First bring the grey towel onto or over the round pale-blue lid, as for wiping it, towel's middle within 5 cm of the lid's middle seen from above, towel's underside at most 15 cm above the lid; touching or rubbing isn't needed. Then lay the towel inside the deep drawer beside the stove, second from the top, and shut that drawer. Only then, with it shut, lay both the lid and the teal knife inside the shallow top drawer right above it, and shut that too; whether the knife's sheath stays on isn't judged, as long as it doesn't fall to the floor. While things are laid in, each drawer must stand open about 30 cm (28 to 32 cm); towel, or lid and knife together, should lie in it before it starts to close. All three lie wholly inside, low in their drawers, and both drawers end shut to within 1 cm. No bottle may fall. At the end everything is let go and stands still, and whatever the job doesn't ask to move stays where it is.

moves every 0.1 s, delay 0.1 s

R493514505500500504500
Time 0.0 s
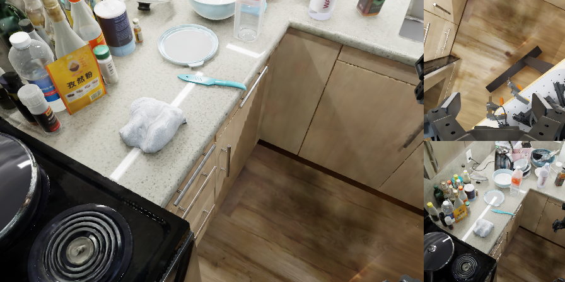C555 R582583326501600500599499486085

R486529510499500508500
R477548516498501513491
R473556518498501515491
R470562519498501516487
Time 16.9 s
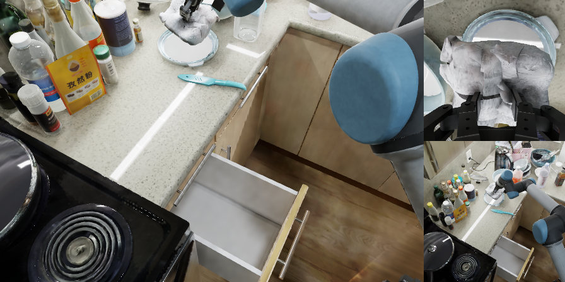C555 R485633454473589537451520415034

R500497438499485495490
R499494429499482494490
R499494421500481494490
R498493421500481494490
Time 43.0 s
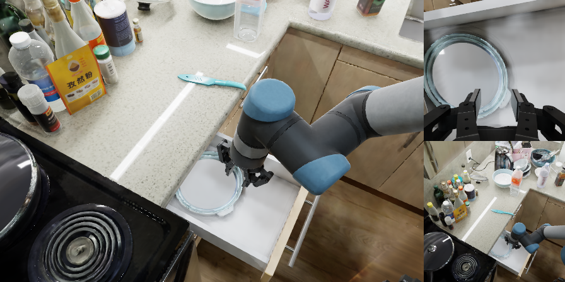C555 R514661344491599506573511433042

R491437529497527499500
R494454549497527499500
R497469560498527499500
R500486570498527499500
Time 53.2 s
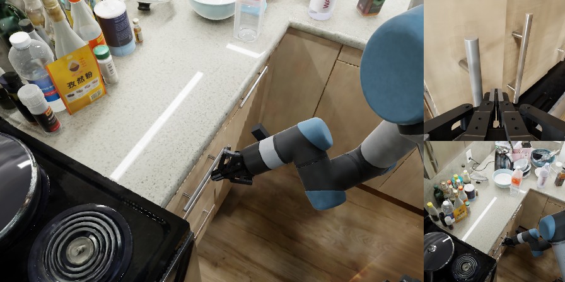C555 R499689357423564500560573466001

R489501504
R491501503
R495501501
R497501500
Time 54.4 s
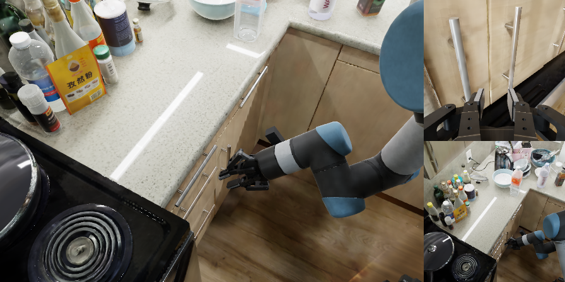C555 R513681348423564500560573467041

R526480488500500501540
R512489496500500500531
R501498502500500500519
R501498501501500500507
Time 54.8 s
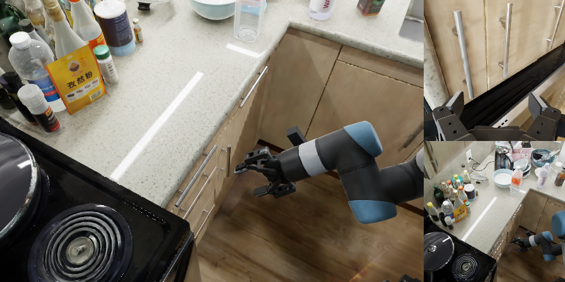C555 R520677345423563500560573467084

hold
hold
hold
hold
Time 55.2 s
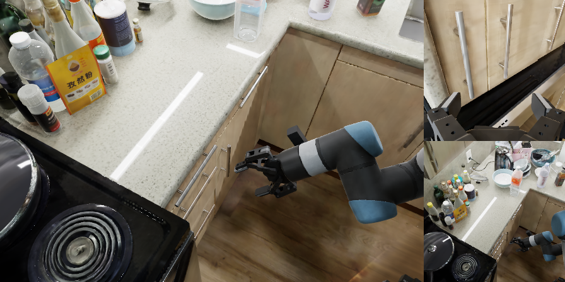C555 R520676345422563500560573467084

hold
hold
hold
hold
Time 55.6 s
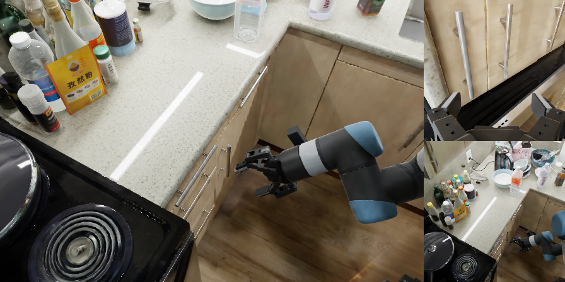C555 R520676345422563500560573467084

hold
hold
hold
hold
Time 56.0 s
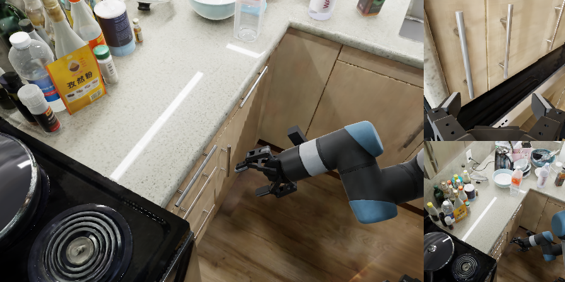C555 R520676345422563500560573467084

hold
hold
hold
hold
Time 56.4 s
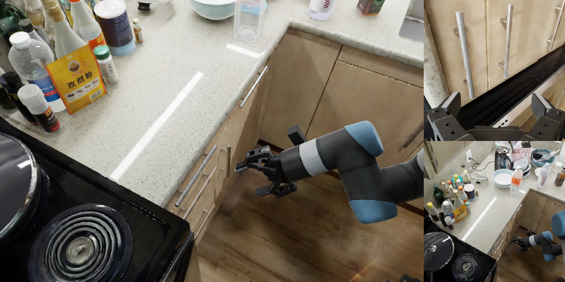C555 R520676345422563500560573467084

done
